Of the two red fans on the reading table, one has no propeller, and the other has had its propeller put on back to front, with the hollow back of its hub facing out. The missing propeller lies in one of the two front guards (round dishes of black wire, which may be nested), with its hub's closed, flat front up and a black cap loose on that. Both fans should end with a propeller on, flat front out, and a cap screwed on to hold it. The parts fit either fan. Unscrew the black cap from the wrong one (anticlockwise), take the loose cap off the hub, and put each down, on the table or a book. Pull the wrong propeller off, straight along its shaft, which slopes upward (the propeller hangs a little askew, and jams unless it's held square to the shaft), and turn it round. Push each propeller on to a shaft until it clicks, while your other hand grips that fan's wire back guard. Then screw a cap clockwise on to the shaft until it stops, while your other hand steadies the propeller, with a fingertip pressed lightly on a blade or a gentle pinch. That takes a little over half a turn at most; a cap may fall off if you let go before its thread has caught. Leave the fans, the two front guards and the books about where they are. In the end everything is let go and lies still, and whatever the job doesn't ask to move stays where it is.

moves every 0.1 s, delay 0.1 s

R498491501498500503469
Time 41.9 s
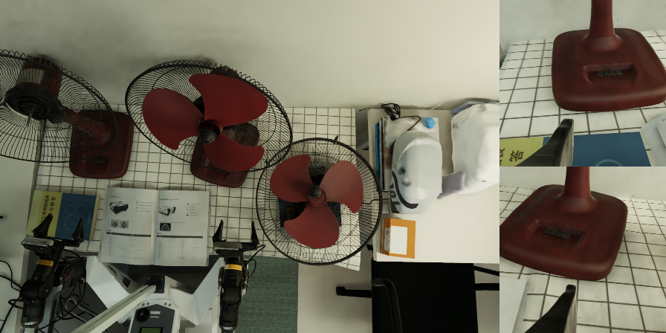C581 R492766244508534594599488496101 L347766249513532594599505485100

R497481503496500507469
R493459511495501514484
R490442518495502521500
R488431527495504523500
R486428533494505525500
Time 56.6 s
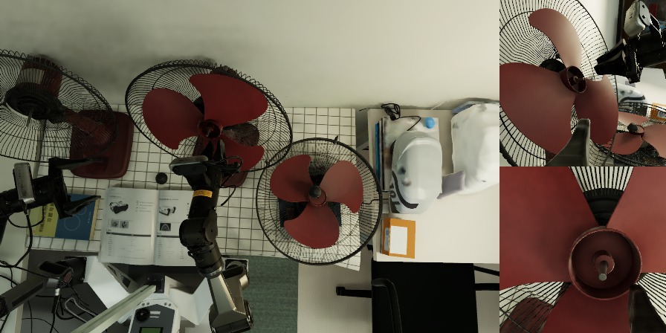C581 R482687295512539591593464503021 L412678272596500527527501404080

R503508518500501501500
R504510521
R502510521
R501508519
R500506516
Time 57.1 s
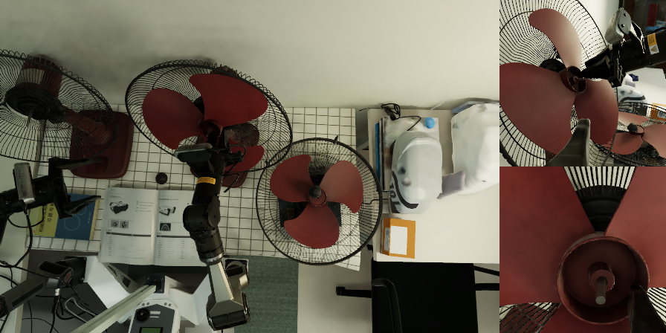C581 R484691304513539591593463502021 L412678272596500527527501404080

R499504512
R499503508
R499501504
R499500502
hold
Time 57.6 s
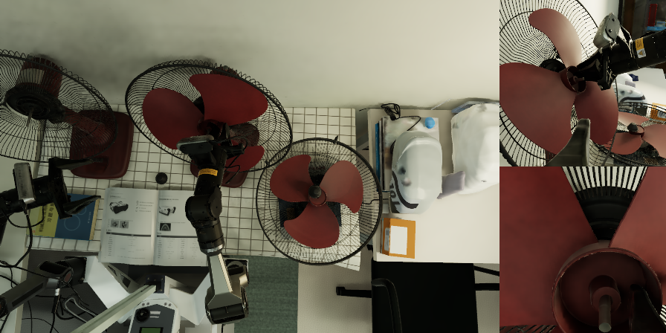C581 R485693307513539591593463502021 L412678272596500527527501404080

hold
hold
hold
hold
hold
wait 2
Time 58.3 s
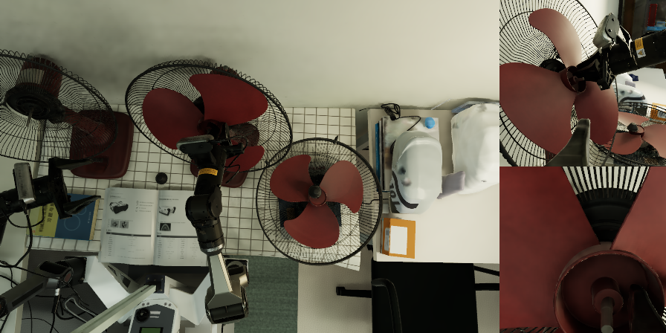C581 R484693307513539591593464502021 L412678272596500527527501404080

R500500500500501500479
R500500500500501500479
R501499499500501500494
R502500499500501499495
R502500499500501499495
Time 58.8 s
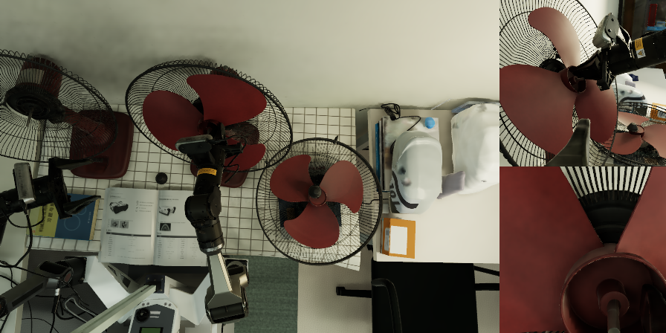C581 R484693307512539591593464503006 L412678272596500527527501404080

R502500499500501500495
R502500499
R502500499
hold
hold
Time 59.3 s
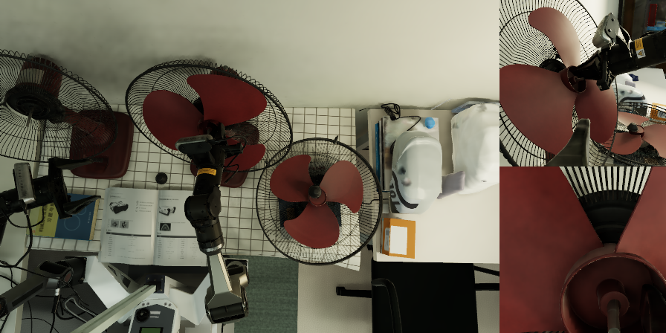C581 R484693307512539591593465503006 L412678272596500527527501404080

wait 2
R502500499501501499495
R502500499503501499495
R502499499507501498495
R502499499511501497495
R501499498511501497495
R500499497510500497495
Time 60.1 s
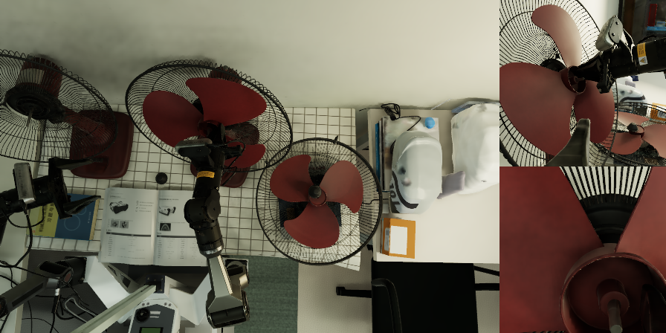C581 R484693307514529595593462498006 L412678272596500527527501404080

R500498495506500498495
R500497494503500499495
R499496491
R498495488
R498494485
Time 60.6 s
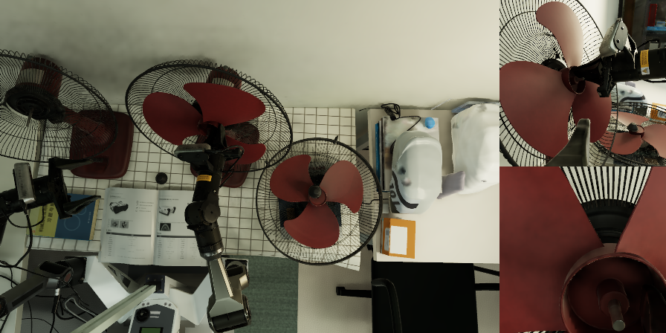C581 R483692307515524596591460496006 L412678272596500527527501404080

R498493483
R498493483
R498493485
R498495491
R499497495
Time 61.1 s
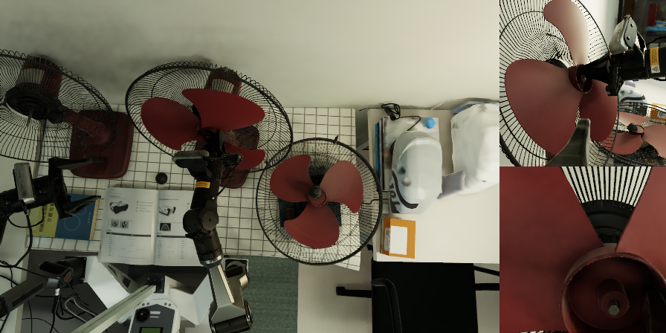C581 R484691302516524596591460495006 L412678272596500527527501404080

R497497497
R495497497
R495497497
R495498498
R496499499
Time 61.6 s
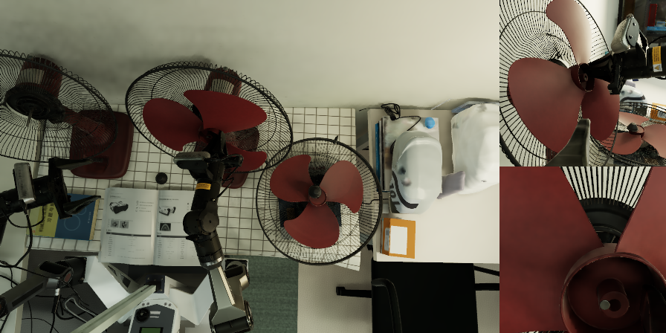C581 R484690302516524596591460494006 L412678272596500527527501404080

R497499499
R498500500
hold
hold
hold
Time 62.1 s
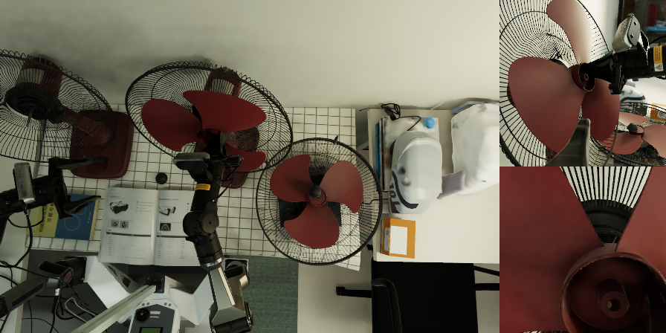C581 R483690301516524596592460495006 L412678272596500527527501404080

R498500500
R498500500
R497500500500499500495
R497500500500499501495
R496499498499498501495
R495498495
R496496492
